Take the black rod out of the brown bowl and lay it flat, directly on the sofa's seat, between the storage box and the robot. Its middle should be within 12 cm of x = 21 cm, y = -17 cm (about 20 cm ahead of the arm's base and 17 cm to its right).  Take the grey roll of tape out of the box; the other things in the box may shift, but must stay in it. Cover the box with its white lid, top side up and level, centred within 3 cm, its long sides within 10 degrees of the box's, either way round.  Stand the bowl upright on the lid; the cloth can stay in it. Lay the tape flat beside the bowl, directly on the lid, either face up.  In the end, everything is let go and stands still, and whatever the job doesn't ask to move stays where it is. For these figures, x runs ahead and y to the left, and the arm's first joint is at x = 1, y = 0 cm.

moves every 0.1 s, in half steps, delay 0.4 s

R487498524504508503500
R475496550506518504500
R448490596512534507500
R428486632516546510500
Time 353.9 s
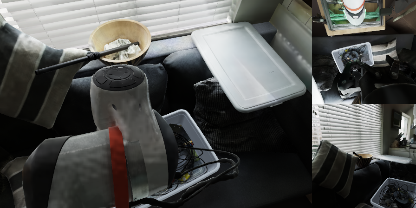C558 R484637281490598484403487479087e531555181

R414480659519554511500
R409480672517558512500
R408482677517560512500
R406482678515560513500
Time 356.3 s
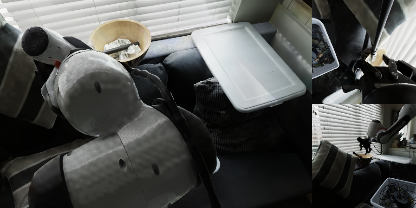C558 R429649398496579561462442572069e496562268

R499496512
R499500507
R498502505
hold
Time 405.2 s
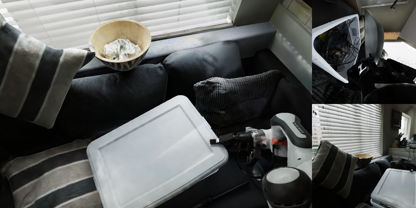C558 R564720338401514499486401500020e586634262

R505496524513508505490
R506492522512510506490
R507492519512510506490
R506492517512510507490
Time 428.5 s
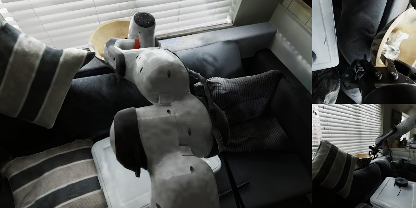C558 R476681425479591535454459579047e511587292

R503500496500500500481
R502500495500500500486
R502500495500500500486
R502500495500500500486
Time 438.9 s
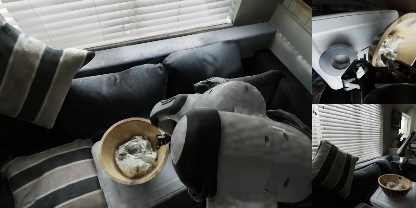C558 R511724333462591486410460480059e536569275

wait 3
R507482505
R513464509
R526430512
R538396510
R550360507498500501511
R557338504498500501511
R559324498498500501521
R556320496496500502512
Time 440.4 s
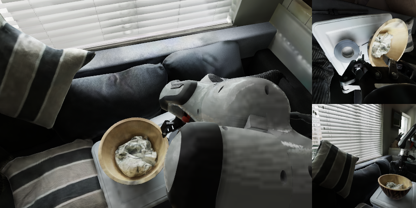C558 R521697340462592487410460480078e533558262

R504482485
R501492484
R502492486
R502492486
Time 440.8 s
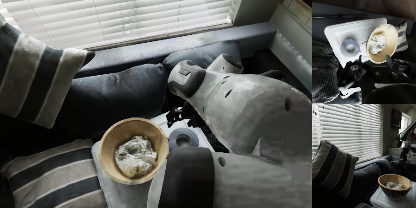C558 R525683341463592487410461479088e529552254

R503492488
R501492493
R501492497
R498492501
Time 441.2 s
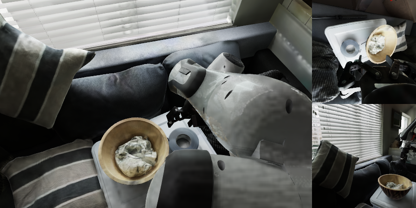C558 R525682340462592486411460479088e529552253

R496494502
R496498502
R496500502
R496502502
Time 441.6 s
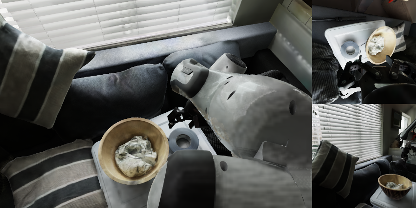C558 R525682338462591485411460480088e529552253

hold
hold
hold
hold
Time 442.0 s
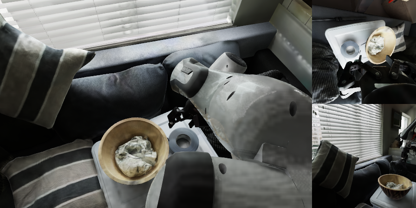C558 R525681339462591486411460480088e529552253

hold
hold
hold
hold
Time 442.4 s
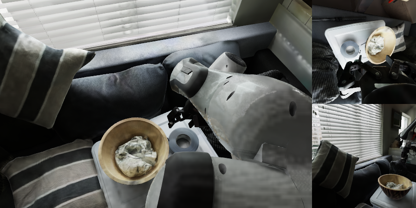C558 R525681339462591486411460480087e529552253

hold
hold
hold
hold
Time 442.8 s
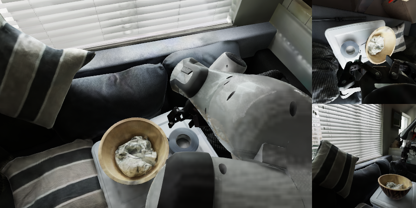C558 R525681339462591486411460480087e529552253

hold
hold
hold
hold
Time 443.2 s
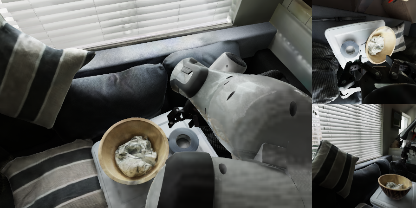C558 R525681339462591486411460480087e529552253

done
